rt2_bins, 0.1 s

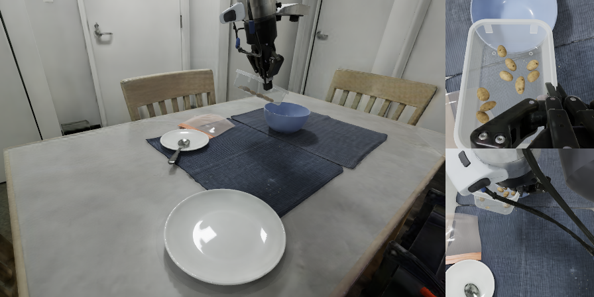R 603 -22 175, -7 -30 -95, -97 24 0, 5. Camera 183 504 323, 66 -59 -47, -65 -76 5

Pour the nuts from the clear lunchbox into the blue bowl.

0 128 128 128 128 128 128 254
